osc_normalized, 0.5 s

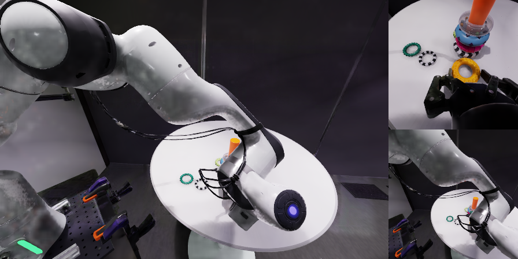R 584 -313 17, 45 54 -71, 77 -64 1, 88. Camera 196 -489 514, 60 64 -48, 73 -69 -1

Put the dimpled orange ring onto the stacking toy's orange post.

[0.003, 0.000, -0.002, 0.000, 0.000, 0.000, -1.00]
